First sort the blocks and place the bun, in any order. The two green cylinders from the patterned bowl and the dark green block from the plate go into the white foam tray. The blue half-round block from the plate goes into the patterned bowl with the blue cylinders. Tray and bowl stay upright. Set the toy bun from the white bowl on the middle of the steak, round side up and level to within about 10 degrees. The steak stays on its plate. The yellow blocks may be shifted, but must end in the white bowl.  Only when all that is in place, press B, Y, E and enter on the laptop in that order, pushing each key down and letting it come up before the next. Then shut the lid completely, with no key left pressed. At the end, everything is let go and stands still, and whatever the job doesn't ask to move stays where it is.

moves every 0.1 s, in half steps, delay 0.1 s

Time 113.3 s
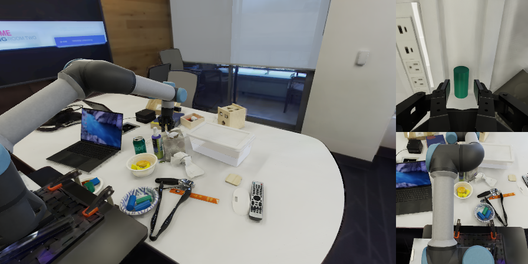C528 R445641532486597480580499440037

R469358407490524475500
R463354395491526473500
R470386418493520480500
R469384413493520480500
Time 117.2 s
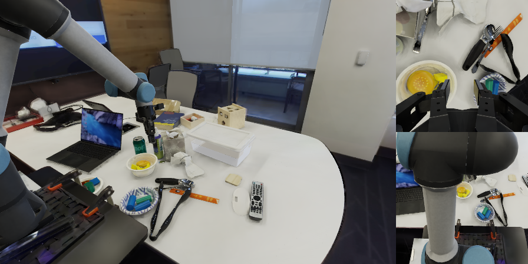C528 R443617455514593465543462418037

R478628283
R462608289498500499500
R454584306
R450564330
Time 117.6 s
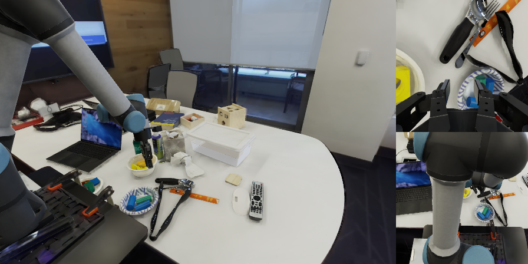C528 R441633430514593465543462418037

R452544361
R462530399
R474518433
R485510461
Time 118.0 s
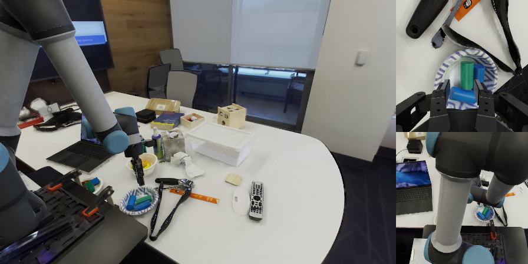C528 R436639413515592465544462418037

R492506477
R497504489
R498504493
R499504496
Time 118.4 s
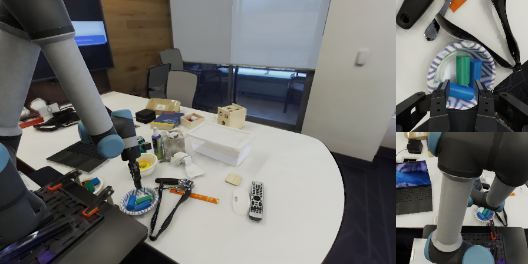C528 R434639409515592465544462419037

R501504496
R501502496
hold
hold
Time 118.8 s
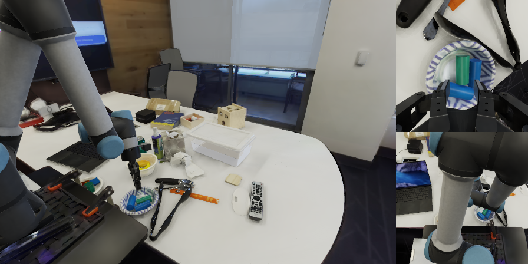C528 R434640409515592464543462418037

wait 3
R501510498
R503518495
R504522493
R504526491
R504526491
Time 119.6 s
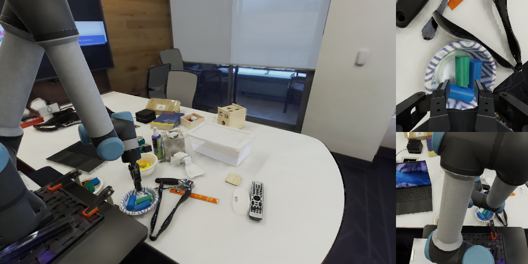C528 R435642408515592464543462418037

R504526491
R504524491
R503522490
R502522492
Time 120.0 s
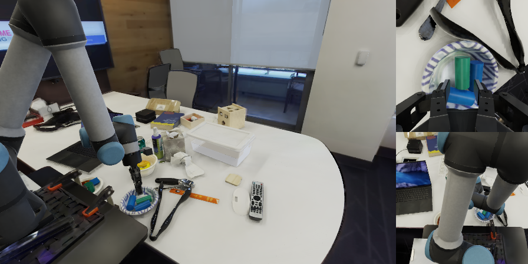C528 R435645407515592464543462418037

R502520492
R502518492
R502516494
R502514494
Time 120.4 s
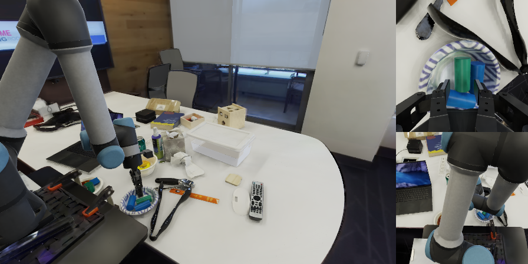C528 R435647406515592464543462418037

R501512496
R503510497
R503510497
R503510497
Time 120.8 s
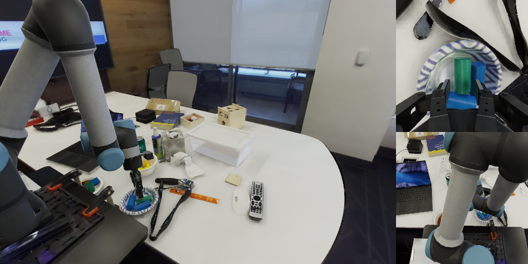C528 R435648405514592464543462418037

R503508497
R503508497
R503508497
R503508497
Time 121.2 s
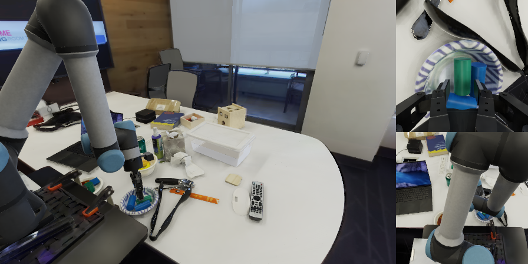C528 R436650405514592464543462418037

R501508498
R501508498
R501508498
R501508498
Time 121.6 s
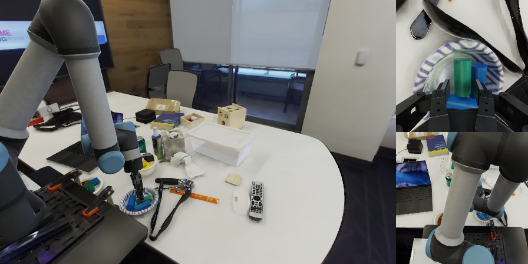C528 R436650405514592464543462418037

R503508497
R502506499
R502504499
hold
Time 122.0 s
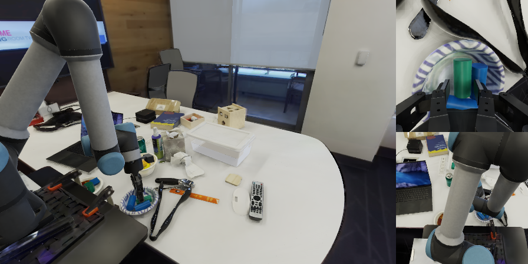C528 R436651404514592464543462418037

hold
hold
R502500501498502499463
R500500500498500499463
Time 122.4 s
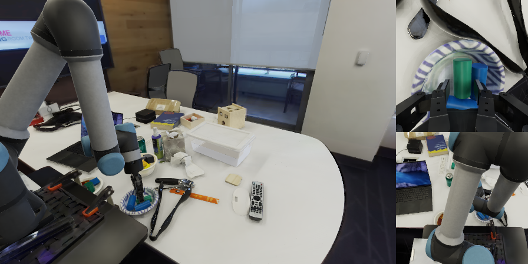C528 R436652404514592464543462418037

R500500500498500499463
hold
R498500501500500500475
R498500501500500500474
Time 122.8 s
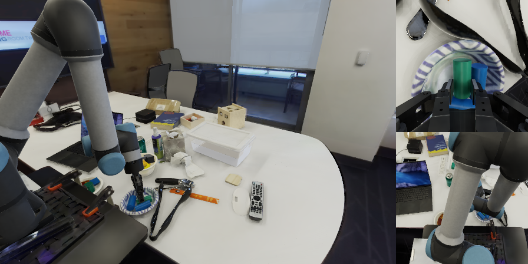C528 R436652404515592464543461419026

R498500501500500500474
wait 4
R501484502
R503466505
R507440514
R508418523
R513400553506494502490
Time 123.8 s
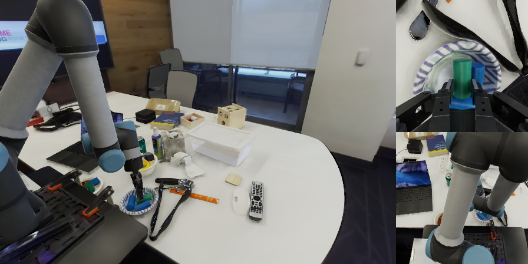C528 R436648405514592463543461419026

R516388579511488505490
R519382608517480507490
R522378628521476508490
R516404604517480507490
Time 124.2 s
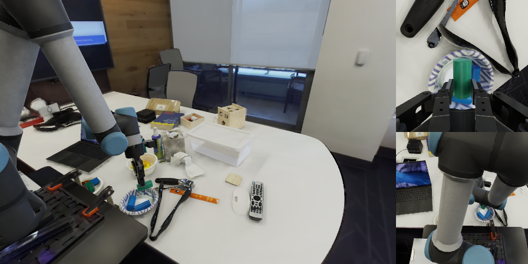C528 R438636413514593467547465419026

R517404610517480507490
R517400616519478507490
R520392629520476509490
R521384640522474510490
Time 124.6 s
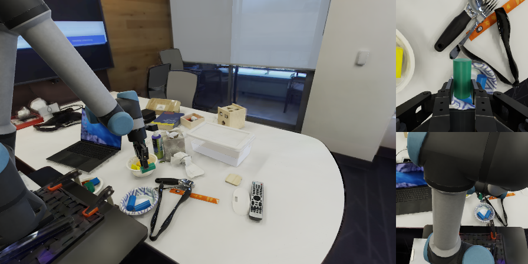C528 R440625427514596475555472422026

R517408610517480507490
R518404612517480507490
R519400617517478507490
R520390629518476509490
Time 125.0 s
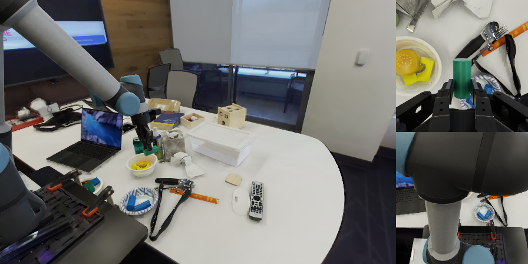C528 R442613441512598484563480425026

R521382640522474510490
R517406610517480507490
R517404614519480507490
R517400616519478507490
